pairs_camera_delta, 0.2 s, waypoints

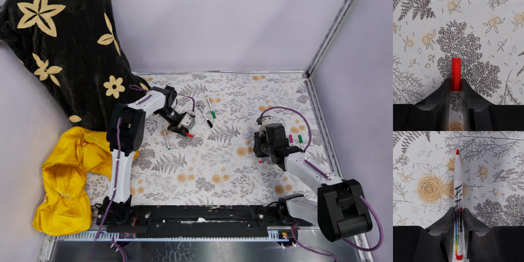R 256 74 1007, -18 -17 97, 98 -13 16, 9. L -46 10 1074, 67 60 43, -47 80 -38, 11. Camera 972, -2 -50 -87

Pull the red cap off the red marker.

R: position x=+35 y=+2 z=+25 rotation rx=+2.3 ry=+8.9 rz=+6.8 grip=-9 | L: position x=-9 y=+20 z=+9 rotation rx=-1.9 ry=-2.2 rz=+1.4 grip=-10
